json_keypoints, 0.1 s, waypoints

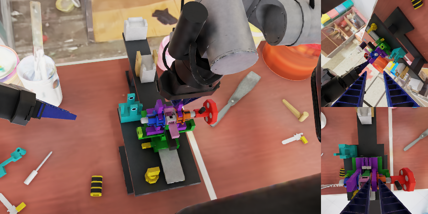R 380 -28 276, 25 0 -97, -4 -100 0, 18. L 364 212 325, -15 -80 -58, 69 33 -64, 36. Camera 38 198 856, 49 -26 -83, -28 -95 14
{"right": {"points": [349.3, -27.2, 392.0, 380.4, -8.6, 276.0, 379.0, -46.9, 275.8]}, "left": {"points": [381.7, 308.4, 394.4, 383.2, 221.3, 307.2, 344.3, 202.7, 343.4]}}

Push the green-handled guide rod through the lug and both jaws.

{"right": {"points": [347.7, -27.9, 395.3, 379.3, -8.6, 279.6, 378.4, -47.1, 279.3]}, "left": {"points": [357.3, 335.8, 358.5, 357.9, 249.7, 270.2, 330.8, 224.1, 313.4]}}
